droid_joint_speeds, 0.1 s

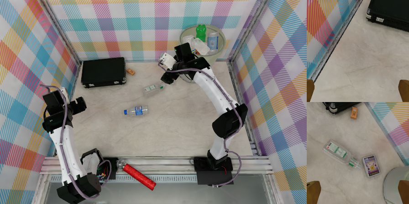R joints 27 104 110 -53 -9 -35, 425 -68 282, 53 43 -73, 81 -51 29, 85. L joints 25 50 59 -53 1 0, 235 415 253, 65 30 -70, 42 -91 0, 92. Camera -159 -1 970, 50 1 -87, 0 -100 -2

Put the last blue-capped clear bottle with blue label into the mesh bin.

[0.22, 0.16, 0.09, -0.17, -0.05, -0.16, 0.07, 0.00, 0.00, 0.00, 0.00, 0.00, 0.00, 0.01]
